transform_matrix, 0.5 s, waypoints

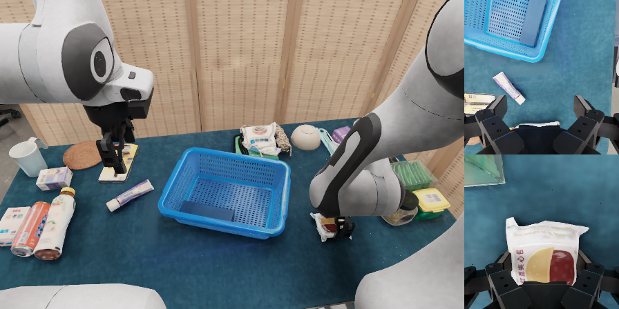R 341 -268 16, 0 0 -100, -100 -6 0, 74. L 339 253 322, 4 1 -100, -100 -1 -4, 85. Camera -106 46 737, 72 -3 -69, -4 -100 0
right matrix: 0.064 -0.998 -0.001 0.341 -0.998 -0.064 -0.003 -0.268 0.003 0.001 -1.000 0.016; gripper: 0.074
left matrix: 0.006 -0.999 0.040 0.339 -1.000 -0.005 0.009 0.253 -0.009 -0.040 -0.999 0.322; gripper: 0.085

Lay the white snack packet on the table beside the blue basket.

right matrix: 0.065 -0.998 -0.006 0.341 -0.998 -0.065 0.003 -0.269 -0.004 0.006 -1.000 0.023; gripper: 0.085
